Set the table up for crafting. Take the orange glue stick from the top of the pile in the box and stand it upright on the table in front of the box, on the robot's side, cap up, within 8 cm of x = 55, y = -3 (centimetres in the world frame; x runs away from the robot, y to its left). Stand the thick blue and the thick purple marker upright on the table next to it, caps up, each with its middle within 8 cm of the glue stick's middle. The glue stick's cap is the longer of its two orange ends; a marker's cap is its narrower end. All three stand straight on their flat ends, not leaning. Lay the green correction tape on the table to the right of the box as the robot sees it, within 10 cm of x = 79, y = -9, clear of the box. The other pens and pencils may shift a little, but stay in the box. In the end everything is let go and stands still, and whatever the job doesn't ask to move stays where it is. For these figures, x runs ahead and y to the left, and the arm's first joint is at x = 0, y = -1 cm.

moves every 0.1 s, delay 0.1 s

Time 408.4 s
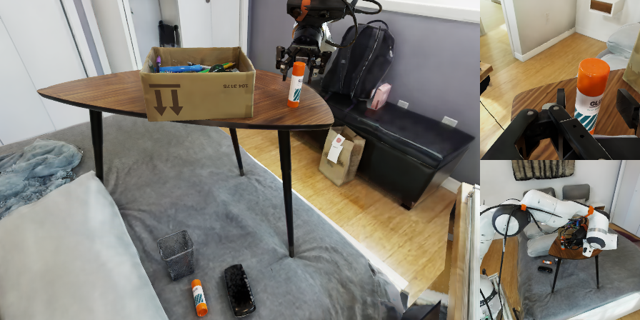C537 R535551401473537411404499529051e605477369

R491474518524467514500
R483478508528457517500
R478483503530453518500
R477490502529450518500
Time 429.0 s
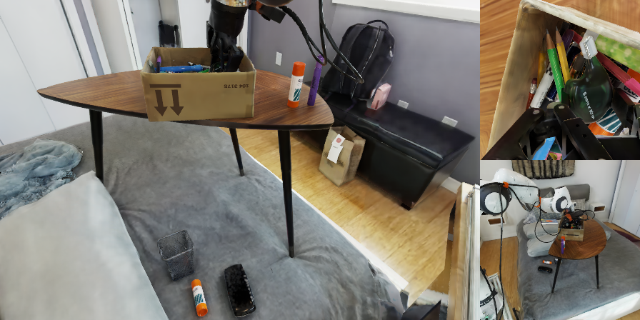C537 R488553411484595529547533418043e602461341

R495444499
R494446497
R494452496499498502490
R493465494498498502490
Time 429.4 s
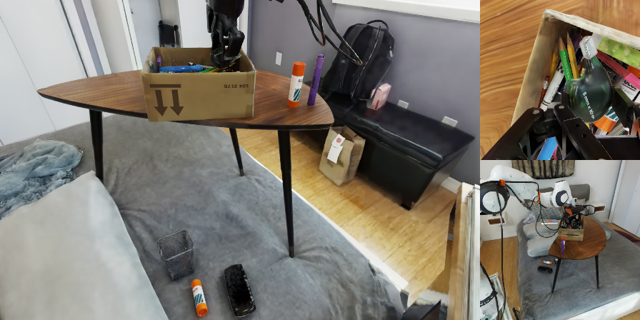C537 R489544412487594530546533417043e603461340

R493474494498497502490
R492480494498497502490
R493482493498497502490
R493482493498498502490
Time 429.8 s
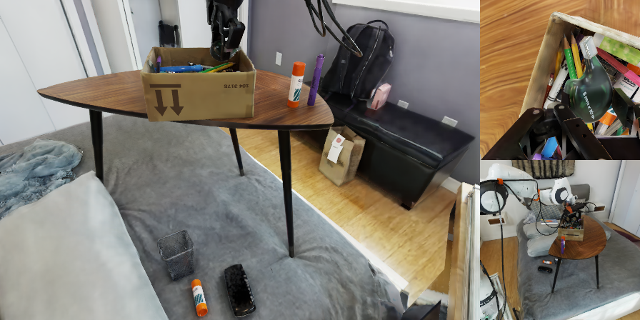C537 R489541412487594530546533418043e603460339

R493482493498498502490
R494483495498498502490
R496487497
R499493499
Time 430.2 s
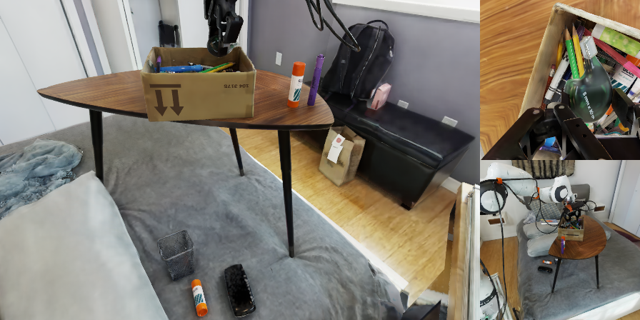C537 R487538411485595528547532418043e604460339

hold
R501502501
R501503501
R501503501
R500502501
R500502501
R500502501
R500502501
R500502500
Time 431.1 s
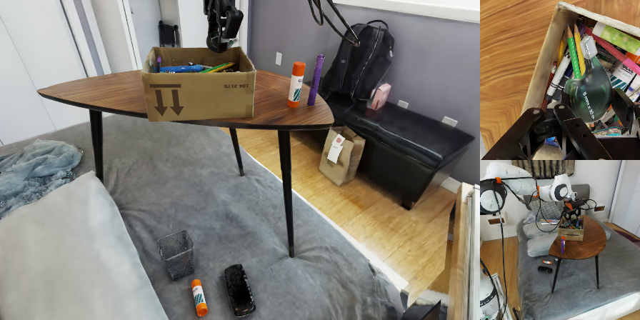C537 R487536411484595528547532418043e604460339

hold
hold
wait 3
R503498507500499500490
R506496514500498500490
